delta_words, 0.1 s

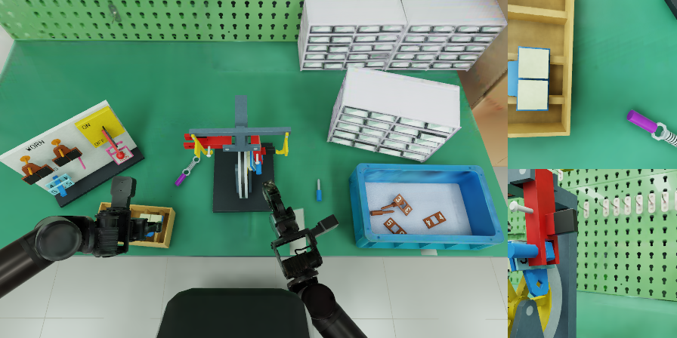R 38 807 325, -36 0 93, 0 100 0, 29. L -307 885 244, 6 93 35, 100 -3 -8, 79. Camera 990, 0 90 43, 100 0 0

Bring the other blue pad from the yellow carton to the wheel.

R left 2 tipaway 0 open 1 L left 9 down 4 tipnear 1 cw 1 tipleft 2 open 1
